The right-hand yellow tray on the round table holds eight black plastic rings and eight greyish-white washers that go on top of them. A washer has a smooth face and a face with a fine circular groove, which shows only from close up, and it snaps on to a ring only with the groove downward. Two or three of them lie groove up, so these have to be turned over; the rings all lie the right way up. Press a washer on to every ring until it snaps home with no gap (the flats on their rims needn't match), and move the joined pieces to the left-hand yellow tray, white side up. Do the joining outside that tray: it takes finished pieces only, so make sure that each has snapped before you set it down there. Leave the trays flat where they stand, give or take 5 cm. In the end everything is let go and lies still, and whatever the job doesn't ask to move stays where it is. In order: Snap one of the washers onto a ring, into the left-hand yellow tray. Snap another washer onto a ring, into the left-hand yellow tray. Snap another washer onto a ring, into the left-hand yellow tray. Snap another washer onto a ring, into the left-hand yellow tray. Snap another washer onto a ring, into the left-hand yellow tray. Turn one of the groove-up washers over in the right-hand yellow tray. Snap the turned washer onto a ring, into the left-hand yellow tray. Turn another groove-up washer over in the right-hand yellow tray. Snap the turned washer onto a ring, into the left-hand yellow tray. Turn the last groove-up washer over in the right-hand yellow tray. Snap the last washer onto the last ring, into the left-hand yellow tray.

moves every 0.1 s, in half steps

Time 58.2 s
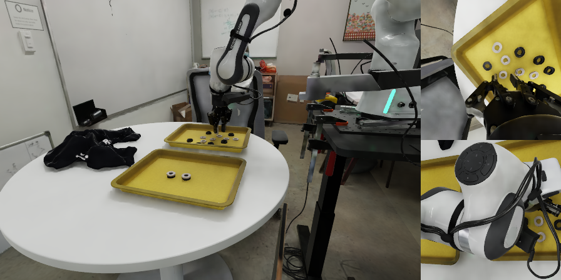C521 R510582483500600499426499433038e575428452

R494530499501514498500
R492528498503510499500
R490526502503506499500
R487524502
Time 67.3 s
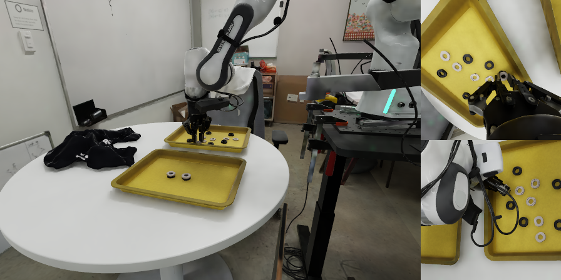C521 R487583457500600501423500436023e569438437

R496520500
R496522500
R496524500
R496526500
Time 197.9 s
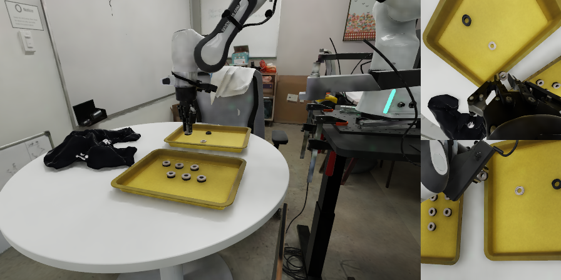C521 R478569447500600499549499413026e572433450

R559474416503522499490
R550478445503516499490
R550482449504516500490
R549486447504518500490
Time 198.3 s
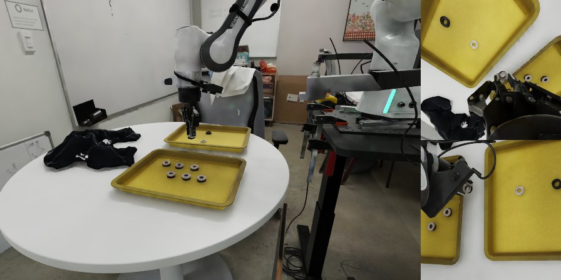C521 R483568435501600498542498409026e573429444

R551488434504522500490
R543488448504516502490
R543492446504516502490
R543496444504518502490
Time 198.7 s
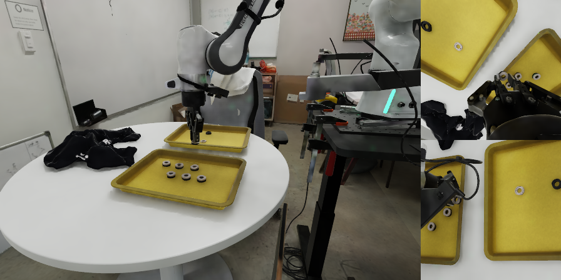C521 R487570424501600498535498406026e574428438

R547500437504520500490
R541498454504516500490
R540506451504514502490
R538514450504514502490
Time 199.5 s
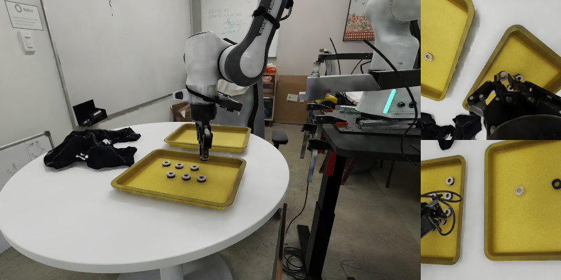C521 R495576406501600499524499403026e574429428

R516536488
R512534490
R507530490
R504522493
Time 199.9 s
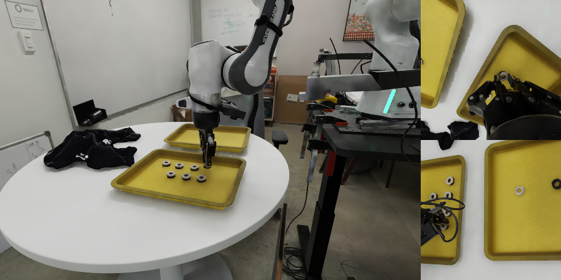C521 R497581403502600499524498403026e573432427

R500518496
R498518499
R497518501
R496520503
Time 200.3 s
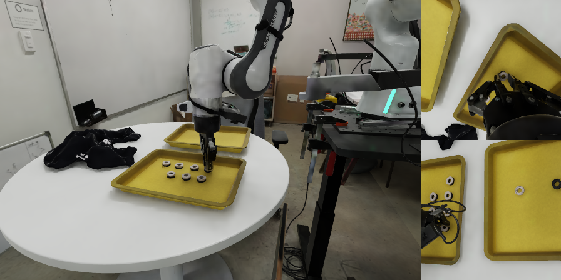C521 R498583402502600498524498403026e572433426

R496518503
R496512503
R495510504
R495510504
R495510504
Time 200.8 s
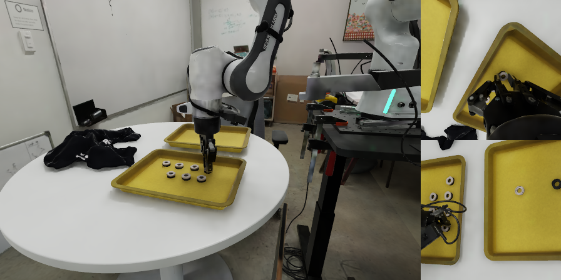C521 R498584402501600499523498403026e572434426

R498510504
R498510504
R498510504
R498510504
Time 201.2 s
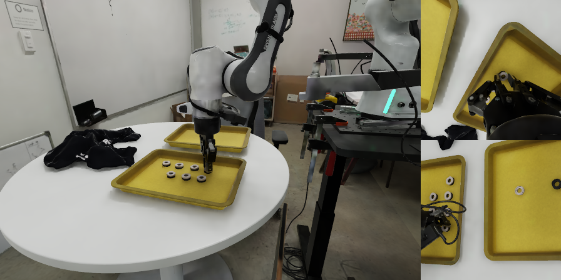C521 R498584402501600499523499403026e572434425

R498510504
R498510504
R498508504501500503514
R498506504501500503513
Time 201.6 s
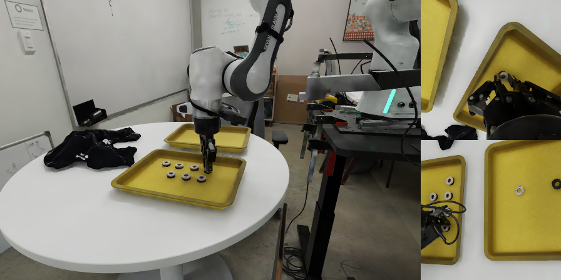C521 R498584402501600499523499403026e572434425

R498506504502500501513
R500502504502500501505
R498490504505510503500
R498482504510518507500
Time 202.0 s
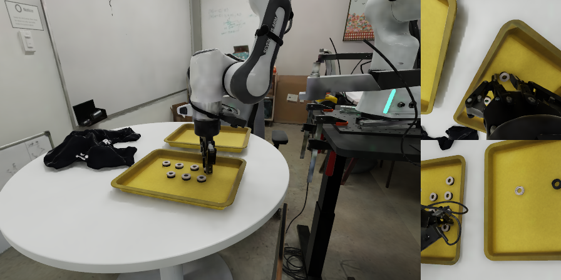C521 R497585403500600499522499402038e572435425

R500470504513532509500
R503460504516540513500
R508446511518546514500
R512434520519548515500
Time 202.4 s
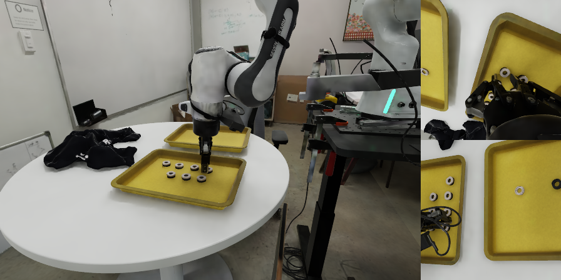C521 R494583403494599509501509400038e575434416

R517428536518550514500
R520426547518550514500
R523430560517550511500
R524436565517552511500
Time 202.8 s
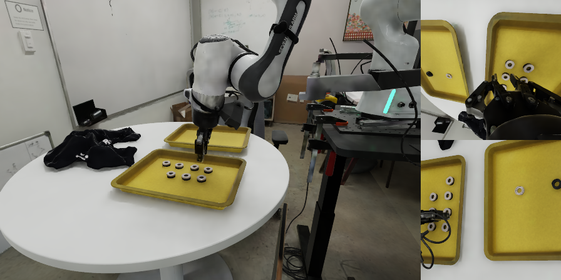C521 R492575409488597520476517404038e580430407

R527446569517552511500
R530452571518552509500
R532460572517552507500
R529464572517552507500
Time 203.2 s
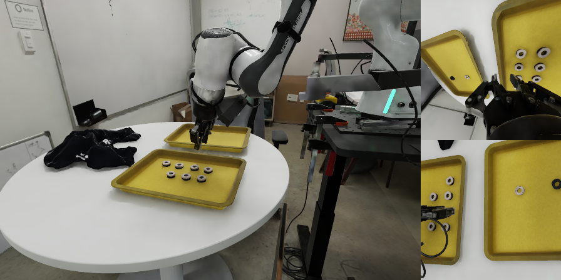C521 R491570419486594532451522415038e583429402

R527472573516554508500
R524480574518554509500
R523488576518552509500
R521494575519552508500
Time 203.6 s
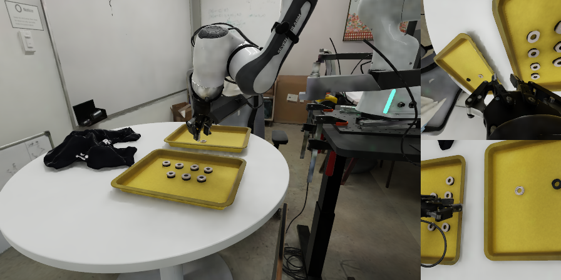C521 R492566430489590542430523433038e585430398

R517496575519552508500
R512498575520552509500
R509500573519552510500
R507502572519554510500
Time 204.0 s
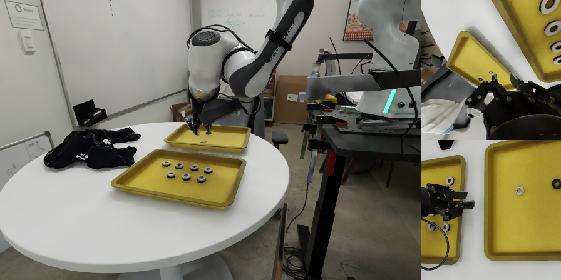C521 R492565441495585552413522455038e585435395

R507506572519554510500
R507508572520554509500
R505512571520552509500
R505514571520552509500
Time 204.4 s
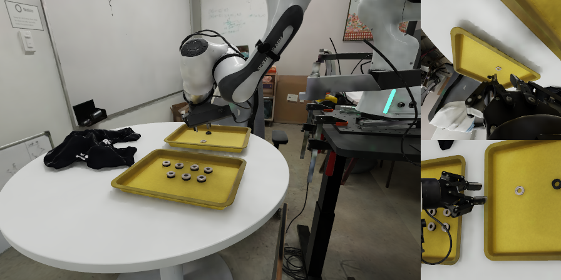C521 R492566451503580560404518481038e583442394

R505518571519552510500
R505522571519552510500
R506518553513538505500
R505520546513540505500
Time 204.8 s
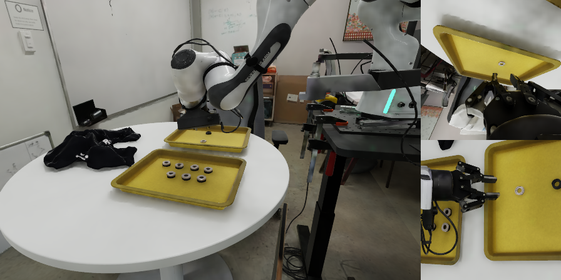C521 R491568460511575565401512503038e580451395

R508518540511540506500
R507514533509536505500
R508516532510536503500
R510516528510536503500
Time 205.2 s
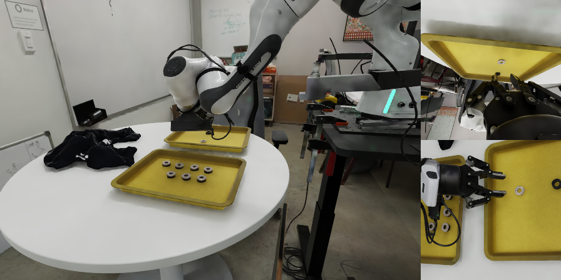C521 R491570464518572567402506520038e577458398

R509516525510534503500
R509514521508526502500
R511514517506526501500
R512514516506528501500
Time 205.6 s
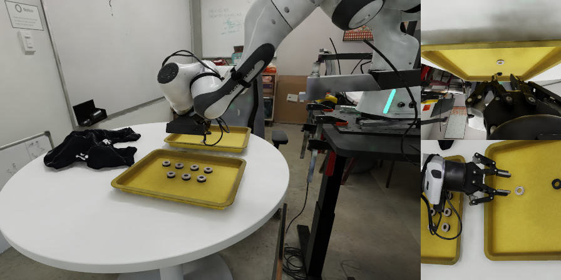C521 R491573466523570567405501532038e575463401

R513514514506526501500
R511512513503520499500
R512512511502514496500
R513506509500510496500
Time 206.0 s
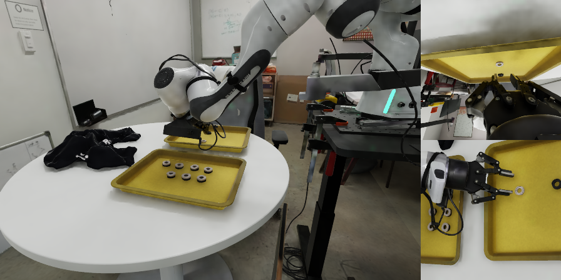C521 R490575467526569568407498538038e574467403

R514502508500510496500
R517498507498508495500
R517496507498508495500
R517496507498508495500
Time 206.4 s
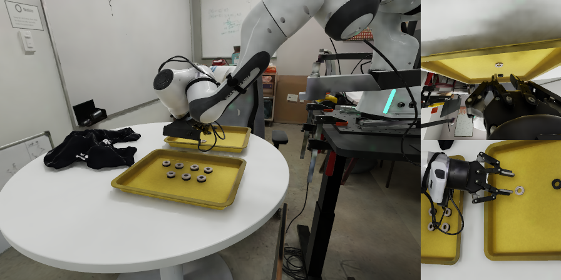C521 R490575467526569568408498538038e574468403

R519496508498508495500
R515498506497506496500
R510498503497504496500
R507498499
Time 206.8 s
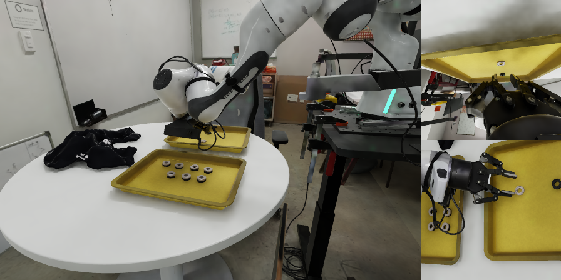C521 R492575469530568567409499541038e573468404

R502498496
R501500494
R500500496
R502502496
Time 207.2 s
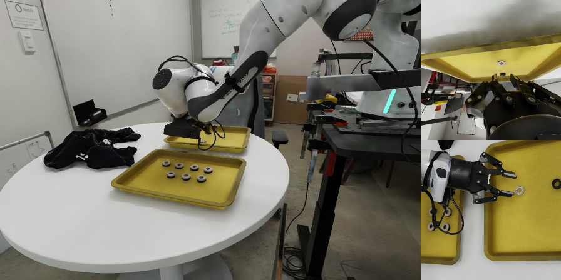C521 R492575468530568567409500541038e573468405

hold
hold
hold
hold
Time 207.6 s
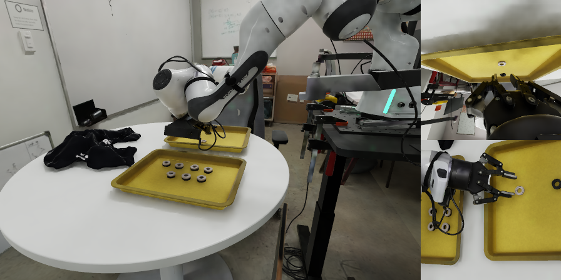C521 R492575468530568566409500541038e573468405

hold
hold
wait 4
R499514502
R495526502501500503500
